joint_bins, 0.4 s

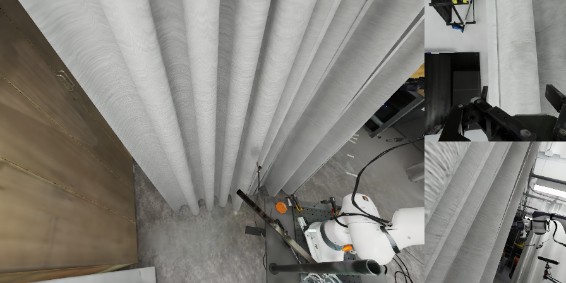R joints 88 -40 -100 -86 20 131 -70, 702 -277 561, 75 50 -43, -54 84 2, 87. Camera -182 588 1143, 55 7 -83, 13 -99 0

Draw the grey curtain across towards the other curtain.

125 128 130 127 127 127 128 255
